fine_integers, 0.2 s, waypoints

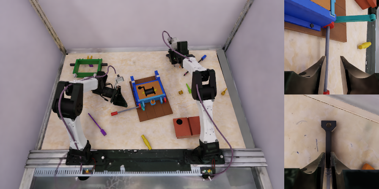R 638 -192 28, 74 28 -61, 36 -93 1, 9. L 285 103 60, -14 -92 -36, -67 -18 72, 25. Camera -159 -17 945, 49 3 -87, 0 -100 -3
63820,-19218,2795,-26462,-4932,-13015,938,28539,10276,6013,17869,-7997,3550,2512

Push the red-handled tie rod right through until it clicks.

63875,-19210,5352,-26249,-4913,-13409,0,28537,10271,6033,17851,-8011,3567,2600
